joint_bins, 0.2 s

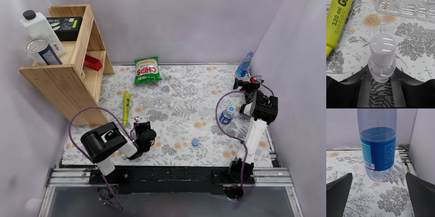R joints -22 144 71 83 -21 4, 577 -469 66, 99 -1 15, -1 -100 0, 89. L joints -53 97 16 49 -56 -27, 280 155 27, 95 13 -30, 13 -99 -3, 31. Camera -167 29 961, 51 1 -86, 0 -100 -1

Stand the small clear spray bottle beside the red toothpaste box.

128 128 128 128 128 128 251 131 100 137 82 125 125 0
